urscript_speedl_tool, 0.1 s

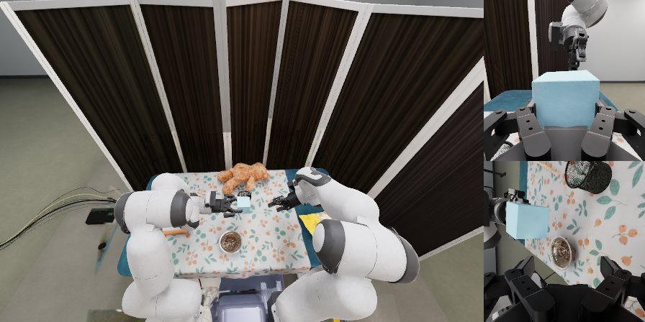R 179 904 530, -76 65 -4, 63 76 16, 85. L -2 916 555, 100 -1 4, 4 -1 -100, 59. Camera 1131, 1 71 70, 100 -1 0

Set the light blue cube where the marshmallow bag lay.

speedl(in_tool([0.029, -0.052, 0.078, 0.72, 0.01, 0.09]), a=5) # right
rq_move(0) # right
speedl(in_tool([0.000, 0.000, 0.000, 0.00, 0.00, 0.00]), a=5) # left
rq_move(198) # left
